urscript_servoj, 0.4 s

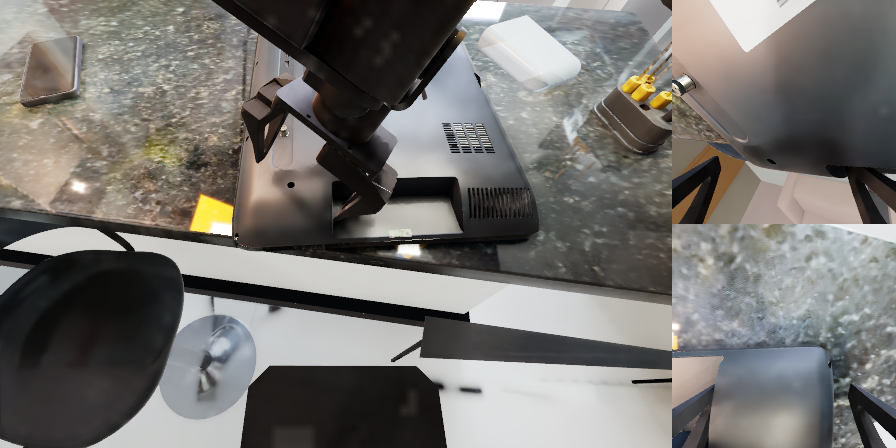R joints -93 8 110 -40 -105 -28 64, 803 -139 38, 32 -9 -94, 5 -99 11, 100. L joints 109 -3 -113 117 123 78 -78, 415 60 54, -8 46 -88, -47 -80 -37, 100. Torso joints 44. Base. Camera 218 24 308, 50 0 -87, 0 -100 0
servoj([-1.6223, 0.1470, 1.9192, -0.7002, -1.8393, -0.4825, 1.1091]) # right
rq_move(0) # right
servoj([1.8969, -0.0469, -1.9690, 2.0453, 2.1423, 1.3614, -1.3582]) # left
rq_move(1) # left
set_torso([0.044])
set_base([0.000, 0.000, 0.0000])

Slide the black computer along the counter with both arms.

servoj([-1.6196, 0.1521, 1.9186, -0.7190, -1.8435, -0.5090, 1.1077]) # right
rq_move(3) # right
servoj([1.8843, -0.0438, -1.9690, 2.0430, 2.1423, 1.3718, -1.3463]) # left
rq_move(2) # left
set_base([0.000, 0.000, 0.0005])
